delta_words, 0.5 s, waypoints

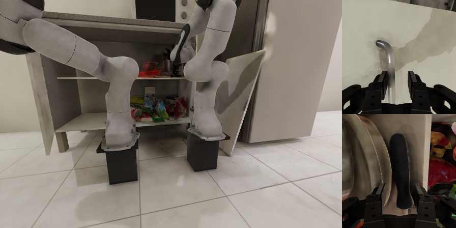R 28 -39 1289, -21 71 68, 17 71 -69, 36. L -675 -256 663, 66 60 46, -46 80 -38, 28. Camera 353, 0 25 97, 100 0 0

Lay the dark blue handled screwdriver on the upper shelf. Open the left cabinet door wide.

R right 2 up 1 away 7 tipaway 1 tipright 1 close 1 L right 4 up 3 near 3 cw 1
